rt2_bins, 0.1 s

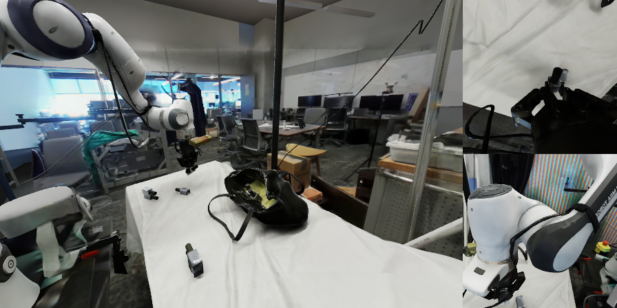R 552 305 107, -1 -1 -100, -86 -51 2, 27. Camera 319 -472 435, 51 81 -30, 84 -54 -4

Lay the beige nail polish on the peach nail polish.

0 122 123 128 146 139 128 255
